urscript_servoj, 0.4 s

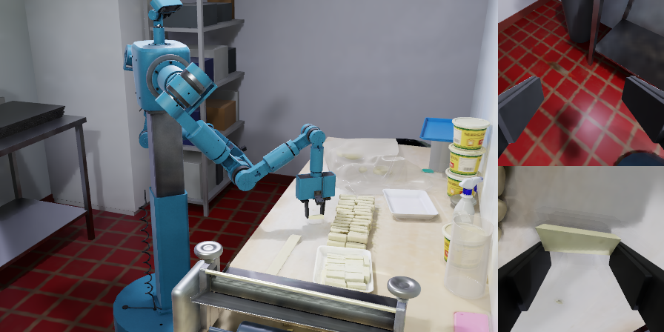R joints 132 -93 94 79 -6 -120 -87, 454 -483 33, 1 0 -100, -99 11 -1, 52. L joints -79 -89 105 -100 18 45 -21, 519 420 -71, 72 1 -69, 0 -100 -1, 72. Torso joints 345. Base. Head -46 49. Camera -400 -2075 876, 33 88 -34, 94 -35 0
servoj([2.3019, -1.6293, 1.6370, 1.3761, -0.0972, -2.0919, -1.5172]) # right
rq_move(70) # right
servoj([-1.3758, -1.5470, 1.8367, -1.7509, 0.3080, 0.7930, -0.3729]) # left
rq_move(0) # left
set_torso([0.345])
set_base([0.000, 0.000, 0.0000])
set_head([-0.8003, 0.8501])

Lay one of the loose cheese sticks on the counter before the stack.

servoj([2.2831, -1.6300, 1.6370, 1.3494, -0.0977, -2.0530, -1.5161]) # right
rq_move(79) # right
set_base([0.000, 0.000, -0.0005])
set_head([-0.7984, 0.8486])
